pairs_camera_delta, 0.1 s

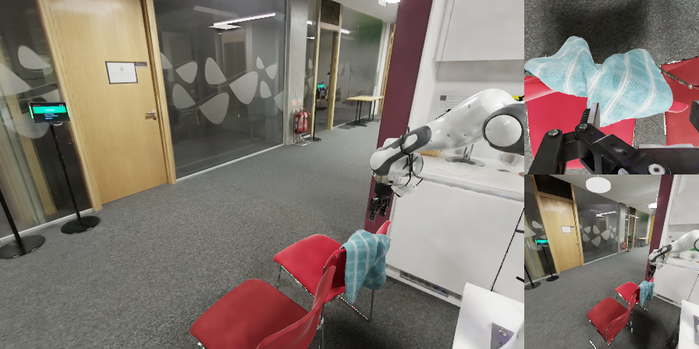R 486 187 1126, -10 95 28, -74 12 -66, 88. Camera 1498, -1 -93 -37

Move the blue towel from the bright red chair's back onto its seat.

position x=+4 y=+6 z=+45 rotation rx=-0.9 ry=-0.4 rz=+0.7
